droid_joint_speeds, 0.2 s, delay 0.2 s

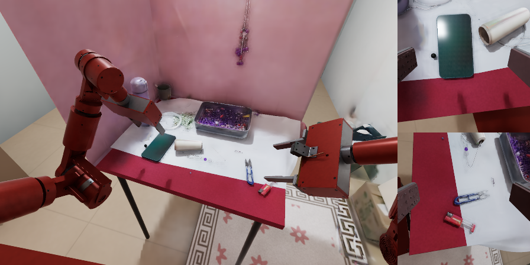R joints 151 -83 -96 -104 52 120 -36, 473 -146 175, 41 57 -72, 91 -27 31, 94. L joints -139 -100 116 -103 -11 125 -19, 585 253 153, 42 -13 -90, -29 -96 0, 94. Torso joints 589. Base. Head 8 41. Camera 109 7 575, 74 12 -66, 16 -99 0

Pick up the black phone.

[0.00, 0.00, 0.00, 0.00, 0.00, 0.00, 0.00, 0.00, 0.00, 0.00, 0.00, 0.00, 0.00, 0.00, 0.00, 0.00, 0.000, 0.048, -0.020, 0.01, 0.00, 0.00]
